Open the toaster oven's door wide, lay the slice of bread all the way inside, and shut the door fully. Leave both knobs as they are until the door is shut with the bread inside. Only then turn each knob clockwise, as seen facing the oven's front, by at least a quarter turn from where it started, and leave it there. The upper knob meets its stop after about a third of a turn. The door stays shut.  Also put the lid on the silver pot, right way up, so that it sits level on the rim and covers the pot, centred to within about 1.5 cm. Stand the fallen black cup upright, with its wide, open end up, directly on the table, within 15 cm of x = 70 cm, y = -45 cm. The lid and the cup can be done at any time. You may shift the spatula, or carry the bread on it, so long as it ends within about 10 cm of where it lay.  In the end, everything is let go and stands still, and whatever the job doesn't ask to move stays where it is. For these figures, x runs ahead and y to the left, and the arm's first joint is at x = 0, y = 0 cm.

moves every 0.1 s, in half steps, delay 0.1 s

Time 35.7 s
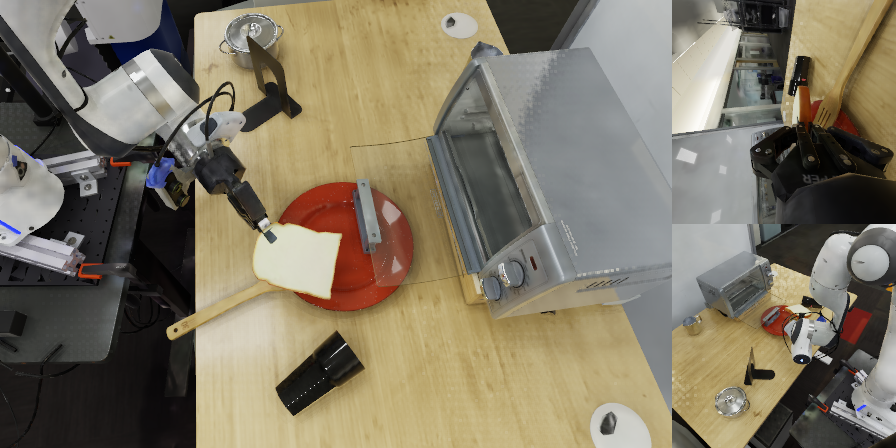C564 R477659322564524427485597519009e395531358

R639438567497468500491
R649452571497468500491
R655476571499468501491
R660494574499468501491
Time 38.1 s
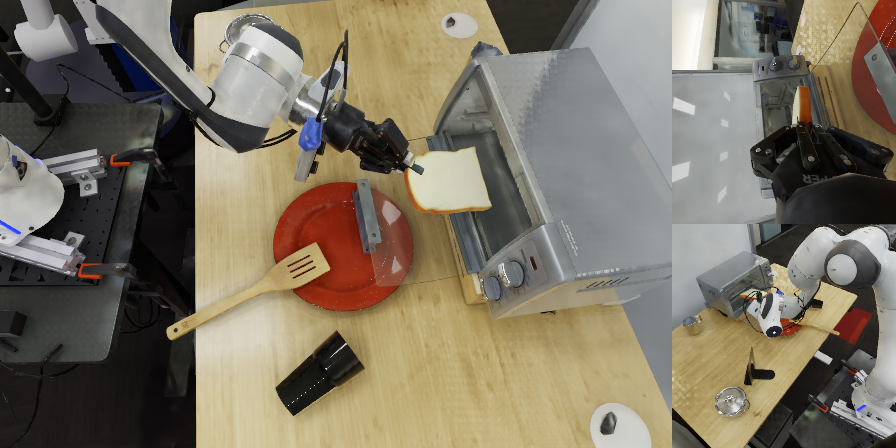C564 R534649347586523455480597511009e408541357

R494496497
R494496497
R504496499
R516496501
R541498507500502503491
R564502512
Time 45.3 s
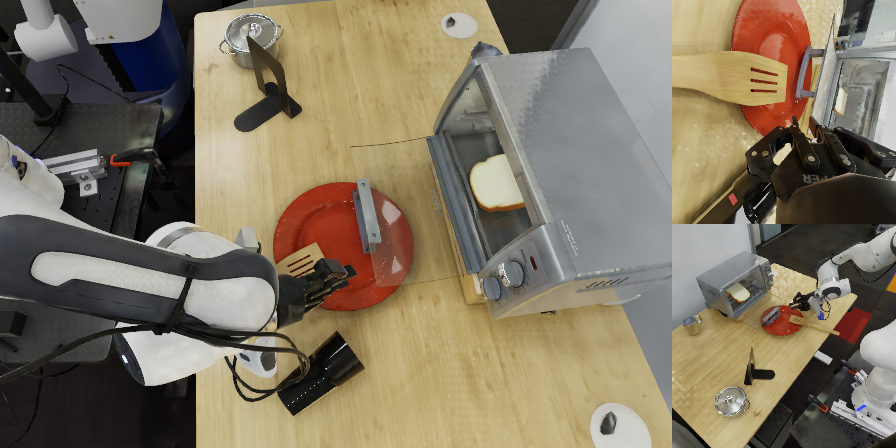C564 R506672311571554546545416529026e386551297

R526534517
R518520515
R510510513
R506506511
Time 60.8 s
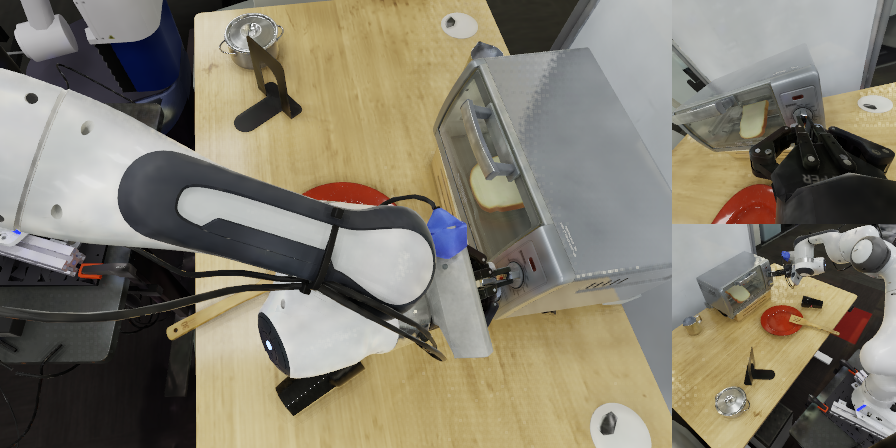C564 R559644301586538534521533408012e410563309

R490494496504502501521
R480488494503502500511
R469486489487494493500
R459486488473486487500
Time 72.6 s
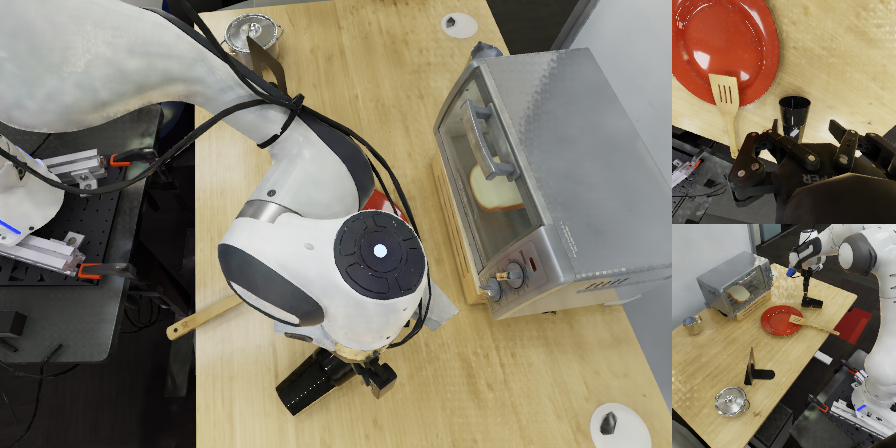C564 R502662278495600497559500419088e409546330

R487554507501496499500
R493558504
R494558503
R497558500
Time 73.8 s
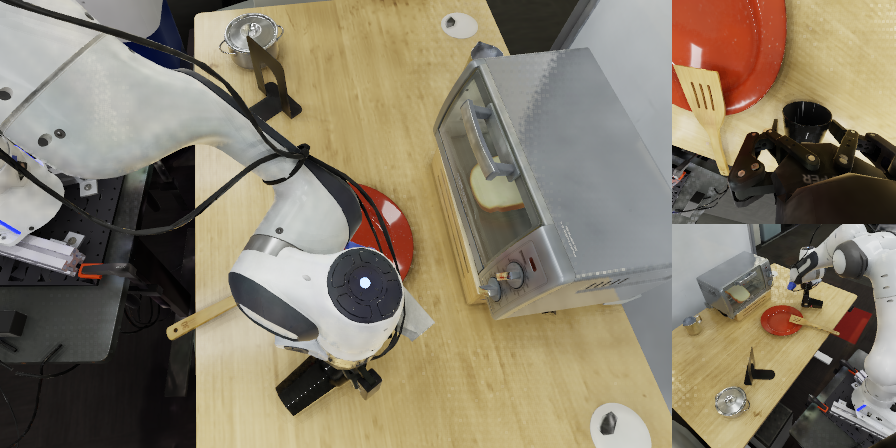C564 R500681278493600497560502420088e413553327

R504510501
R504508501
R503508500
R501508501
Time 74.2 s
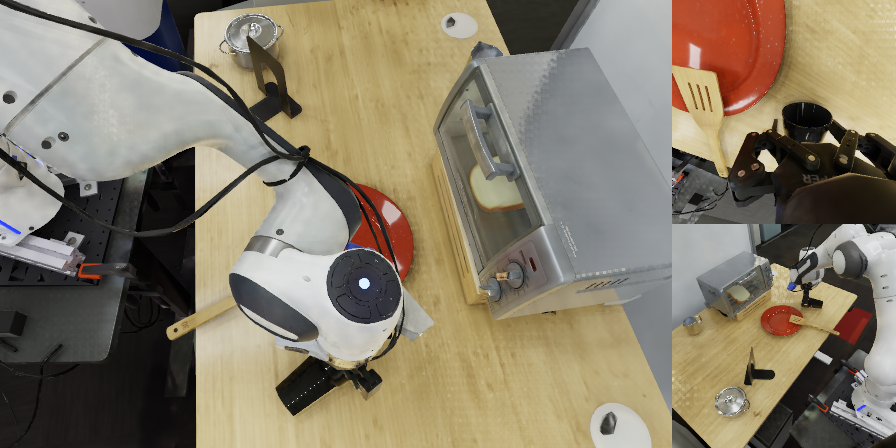C564 R500681278494600497560501420088e414553327

R500506503
R500504503
hold
hold
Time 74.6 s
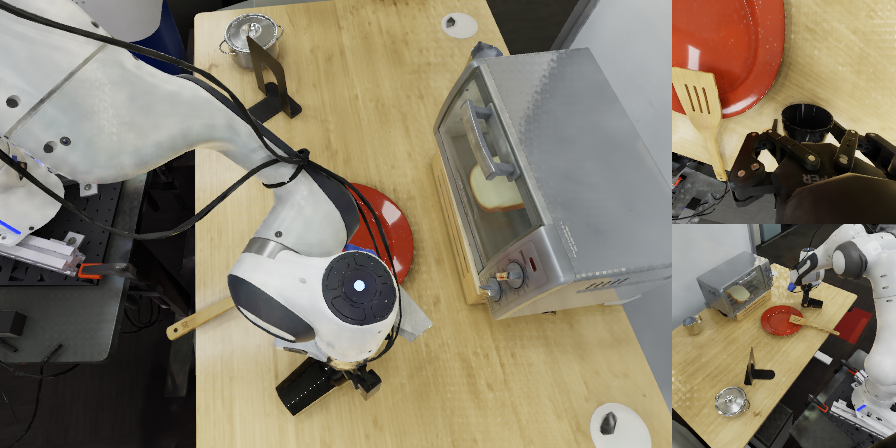C564 R500682278496600497560500420088e414554327

hold
R499498499500500500460
R499498499500500500460
R499498499499500501460
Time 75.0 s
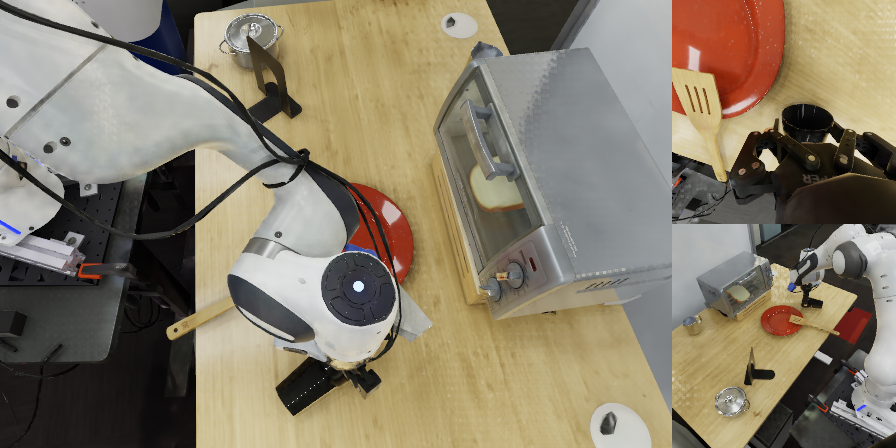C564 R500682278496600497560500420079e414554327

R499498499499500501460
R499498499499500501460
R499498499499500501460
hold
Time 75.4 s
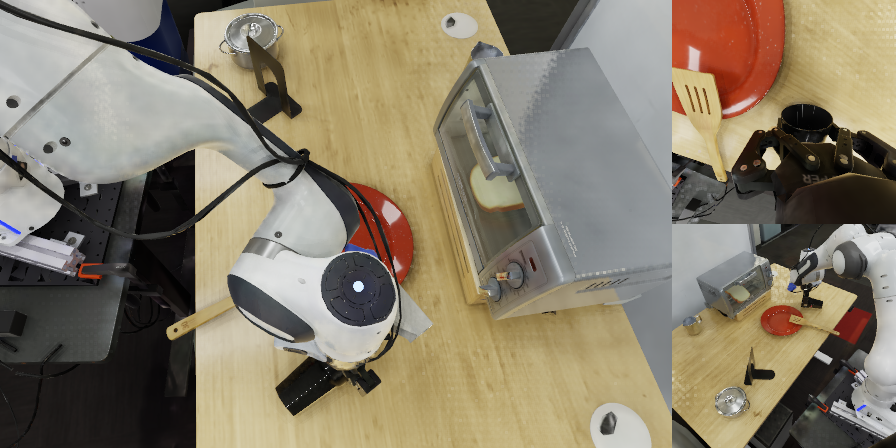C564 R500682278496600497560500420075e414554327

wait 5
R500492500
R500484500
R503460494504500496490
R506436489507500490490
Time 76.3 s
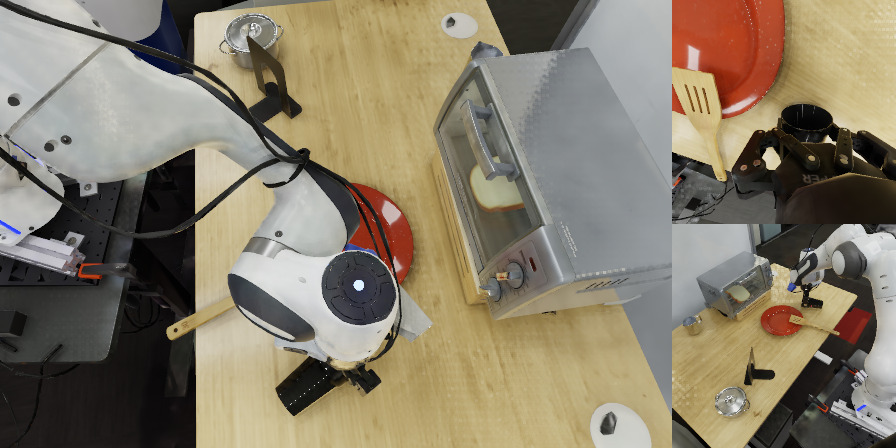C564 R500682278496600497560500420075e413553327

R518408467522500472490
R527388450536500454490
R535380436548500440490
R539376426550500432490
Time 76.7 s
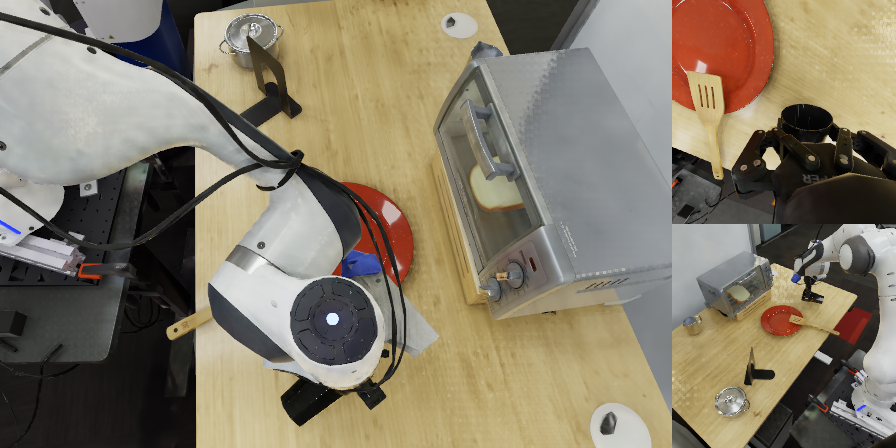C564 R504671273509599507560500420075e408550323

R549390436550500429490
R559404451553500429490
R573426477553498429490
R588444488555498427490
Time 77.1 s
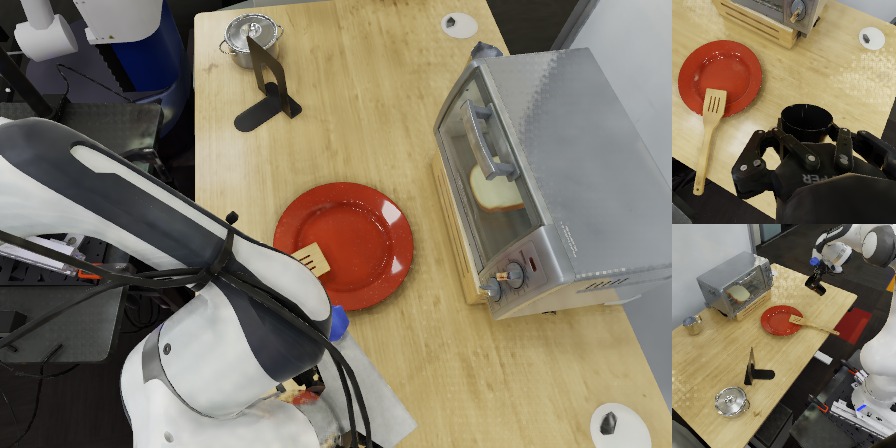C564 R509655263543585530558500419075e398548310

R599470499555500427490
R606486506556502426490
R609496509553502426490
R608500508553502426490
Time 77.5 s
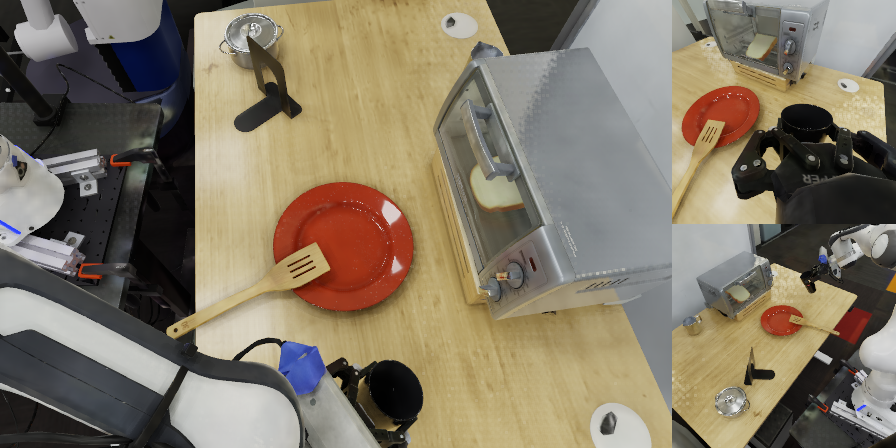C564 R522651266569552551559501419075e395560297

R589508498543504439490
R569518487535506450490
R545524477524506467490
R528524474515504479490
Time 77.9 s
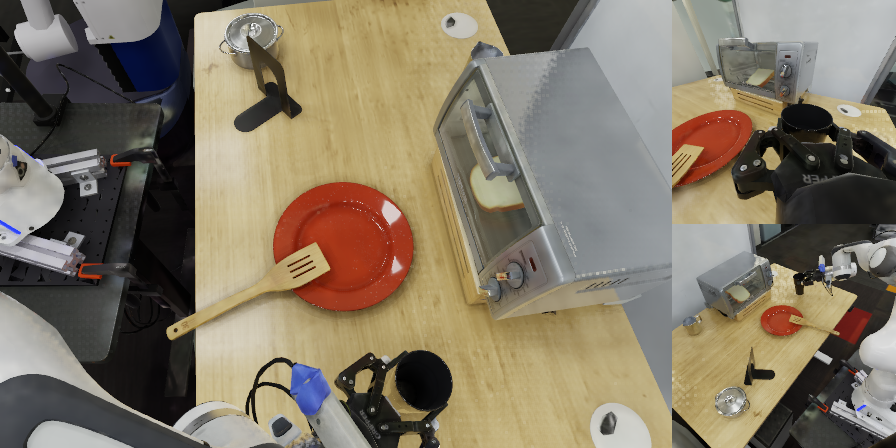C564 R532657269578525558559501420075e396576289

R520514474510504484490
R514506477507504490490
R513500482506504491490
R510498484504502493490
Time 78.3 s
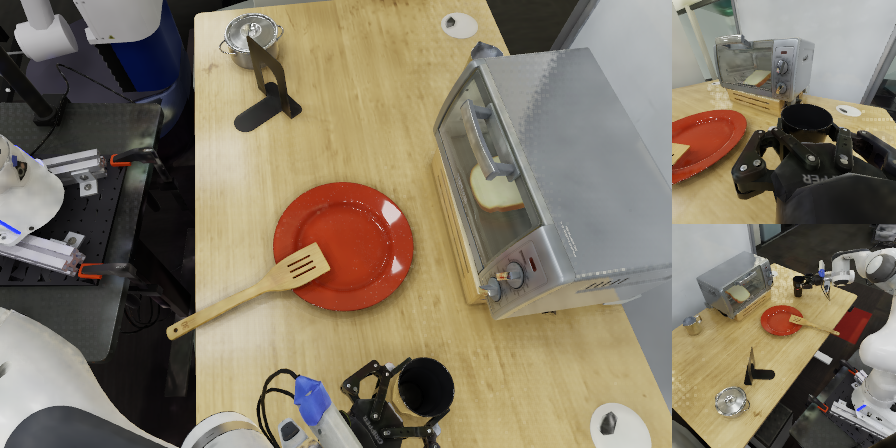C564 R533661268579521557559501419075e397583288

R508498486504502493490
R507498487506502494490
R507498487504502496490
R506498489504502496490
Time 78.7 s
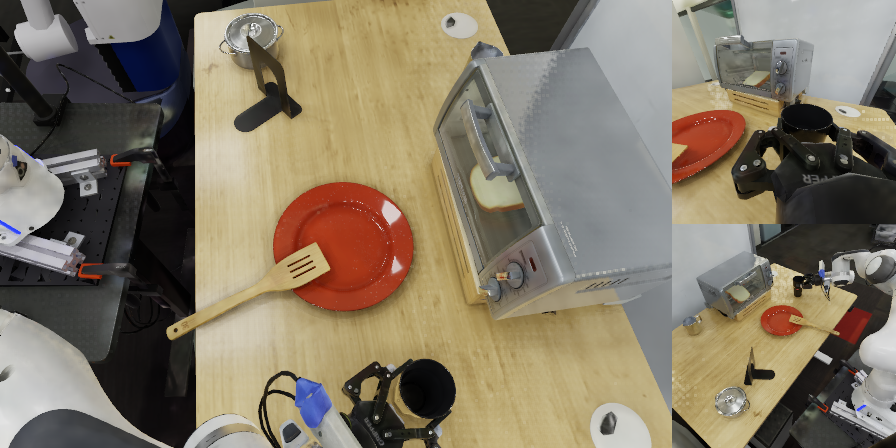C564 R533661268579520558559500419075e398584287

R506498489504502496490
R506498489504502496490
R506498489
R504498493
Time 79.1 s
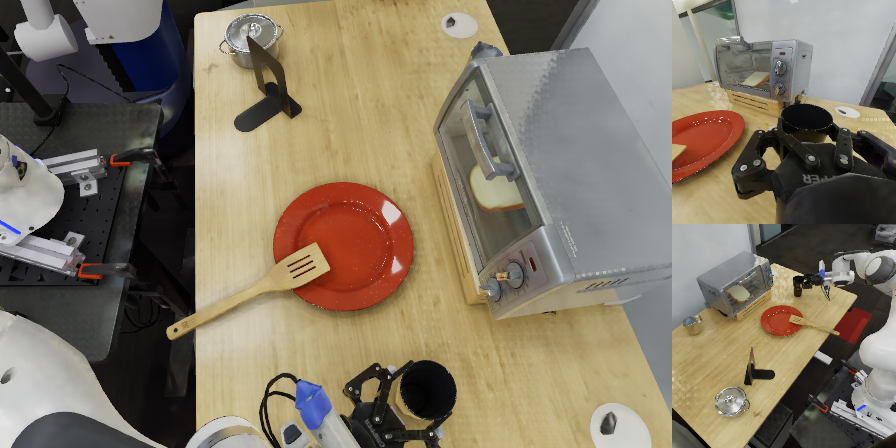C564 R534661267579519558559500419075e398585287

R503498494
hold
hold
hold
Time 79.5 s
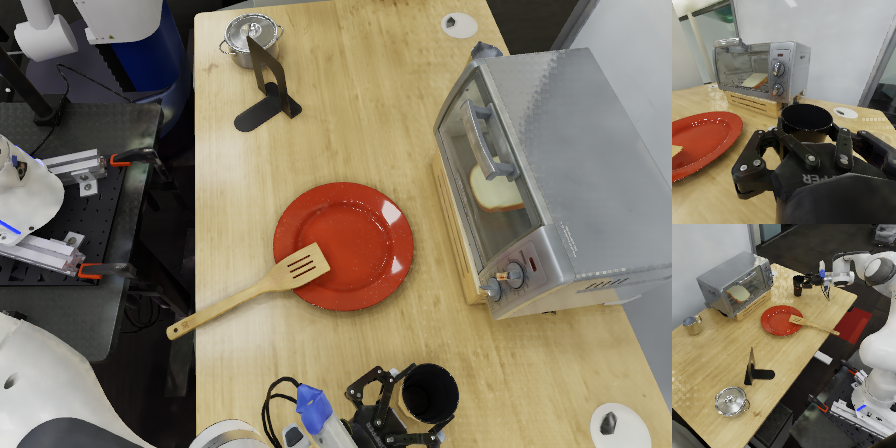C564 R534661266580517557558500419075e398587287

R499498501501500501514
R499498501501500501513
R499498501501500501513
R499498501501500501507
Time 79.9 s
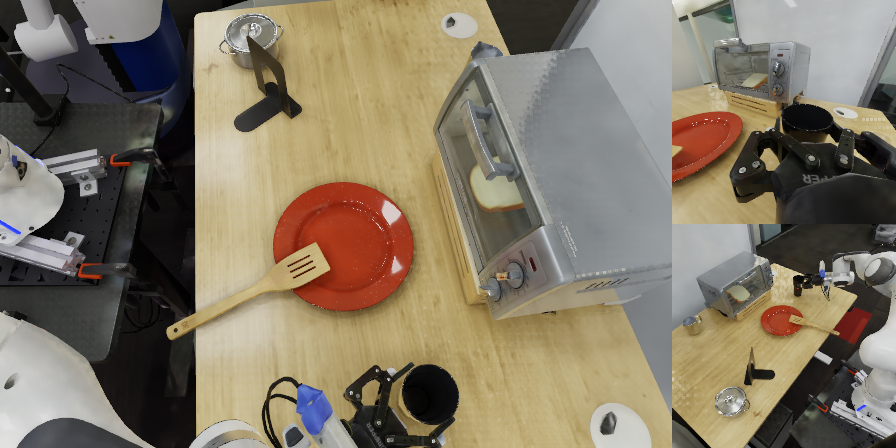C564 R534661266580517557558500419084e398587287

hold
hold
hold
hold
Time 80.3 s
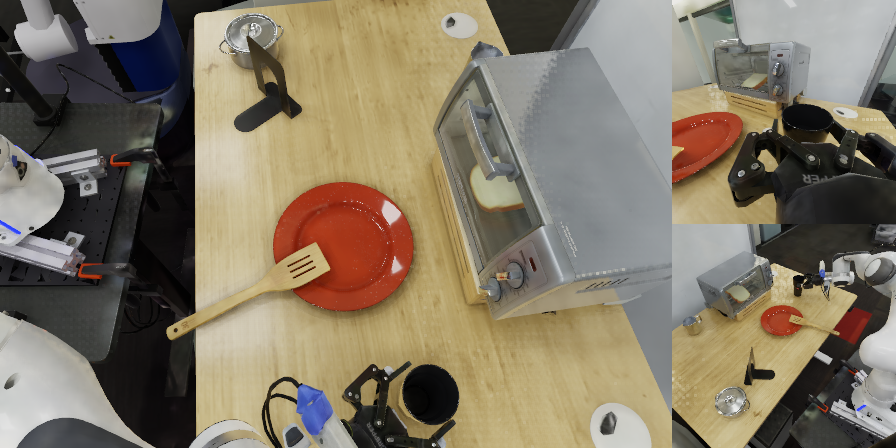C564 R534661266580517557558501419088e398587287

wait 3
R493498496
R487498493
R472494483
R457490475
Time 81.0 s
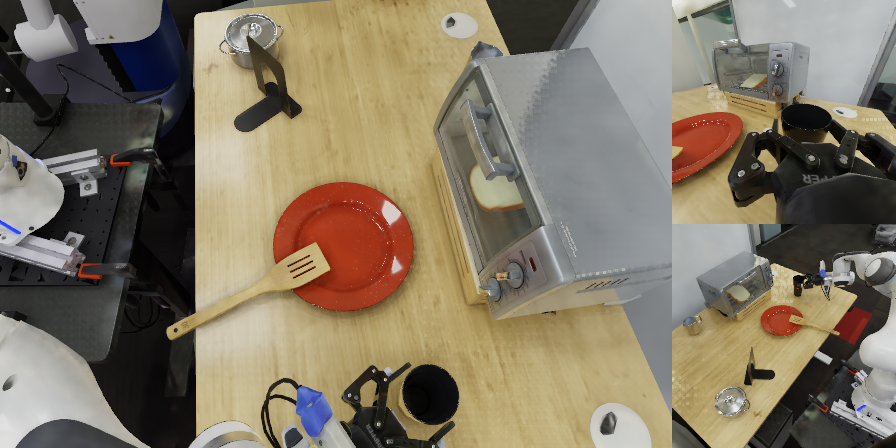C564 R534661265580517557558501418088e397587286

R445486468
R435484467
R429472467
R426462469494496503500
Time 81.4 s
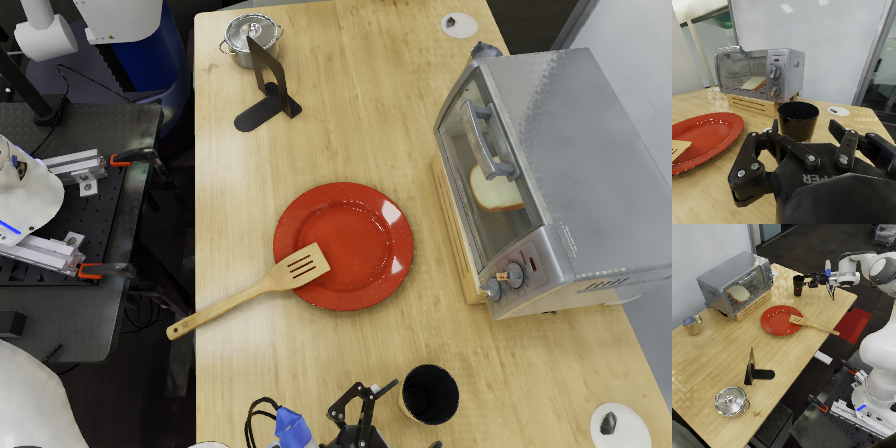C564 R527658258582514556556502417088e393585284

R431460476493496504500
R438462483492494506500
R449474495493494507500
R460486503493494507500
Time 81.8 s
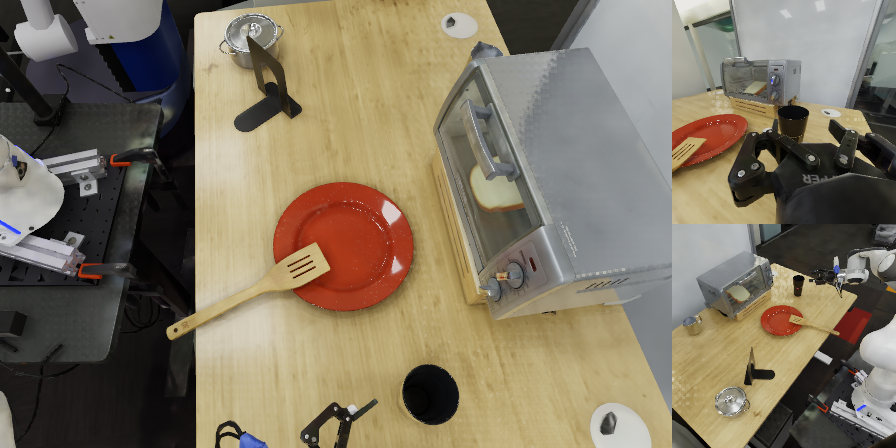C564 R520651252582513556556501417088e388581283

R470498510494494509500
R479506513494494509500
R482508513494496509500
R483508511494496506500
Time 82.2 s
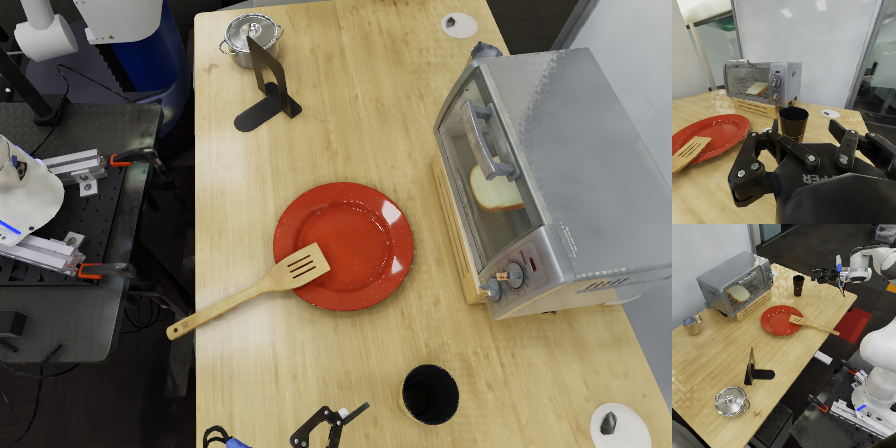C564 R518650252582514556556501417088e387578283

R485508510494496506500
R484506507494496506500
R486504506494496506500
R490502507496496504500
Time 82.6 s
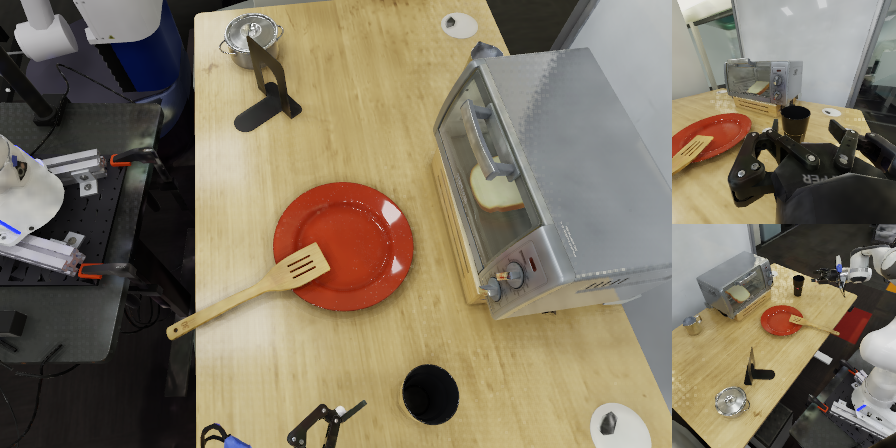C564 R517651253581515556557501418088e386577283

R494502506
R500502506
R501504504
R504504501
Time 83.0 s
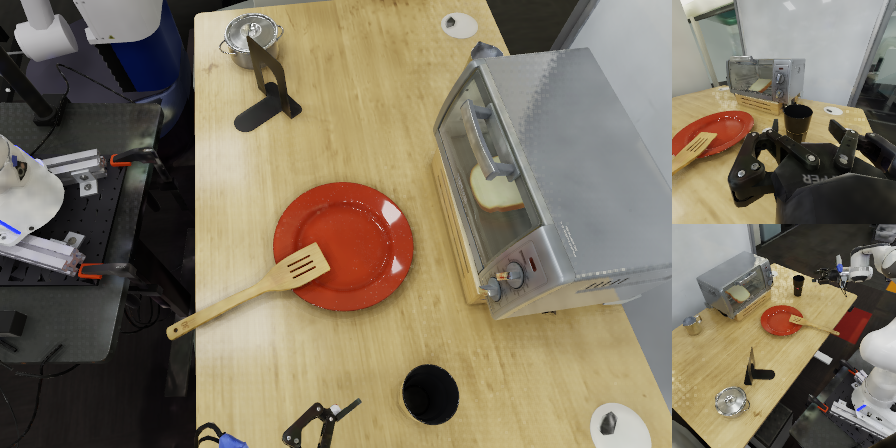C564 R516650253580517557558501418088e386575283

R503502500
hold
R503500497
R503500497
R503500497
R503500497
R503500497
R503500497
R503500497
R503500497
R503500497
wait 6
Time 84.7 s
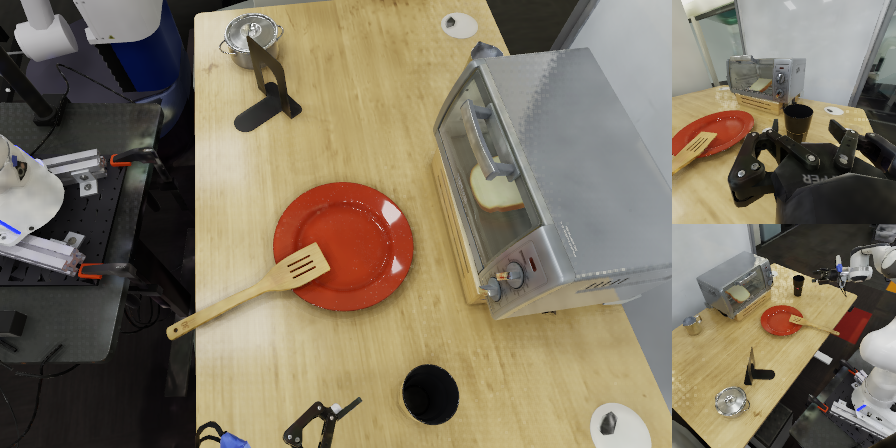C564 R516651254580517557558501419088e387576283

hold
hold
hold
hold
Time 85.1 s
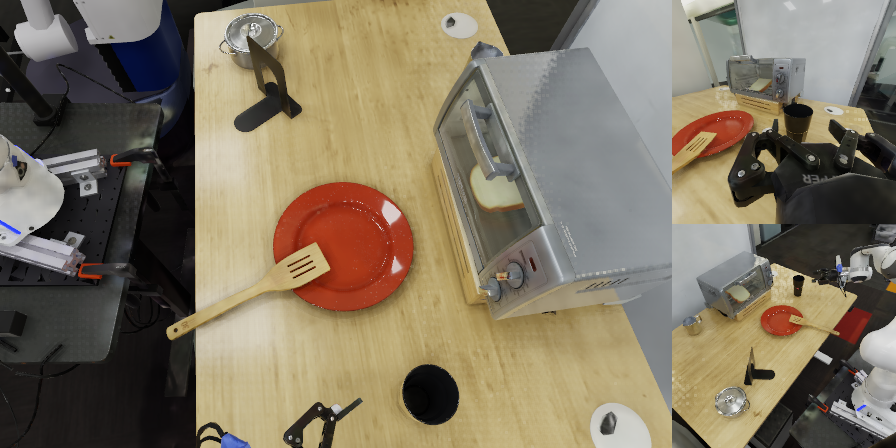C564 R516651253580517557558501419088e387576283

hold
hold
hold
hold
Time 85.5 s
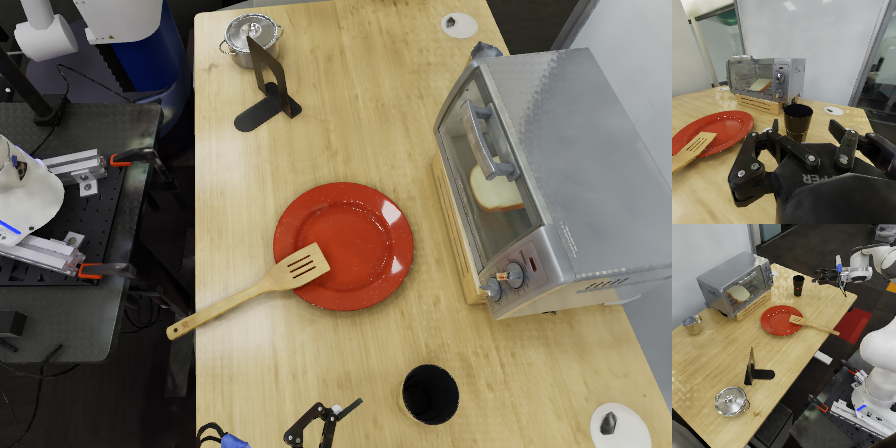C564 R516651253580517557558501419088e387576283

done
